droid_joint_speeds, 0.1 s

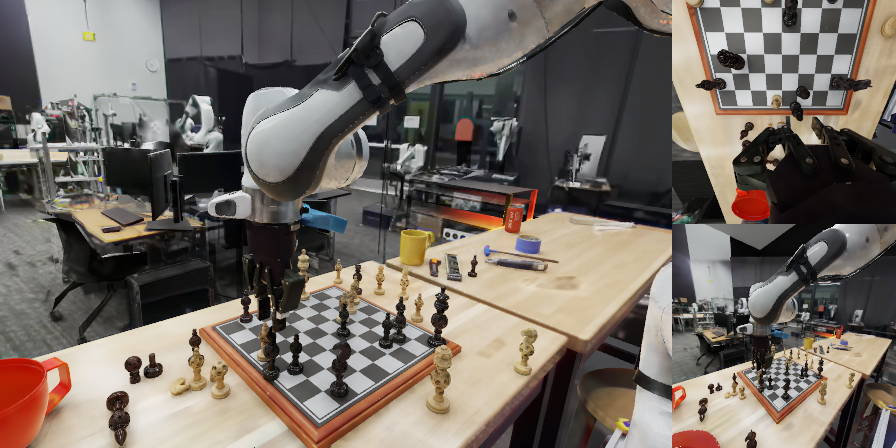R joints 16 -1 6 -131 1 130 -69, 479 188 124, 0 0 -100, -100 0 0, 39. Camera 28 472 418, 72 -65 -25, -66 -75 5

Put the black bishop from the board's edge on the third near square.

[0.00, 0.03, 0.00, -0.02, 0.00, 0.05, 0.00, 0.54]
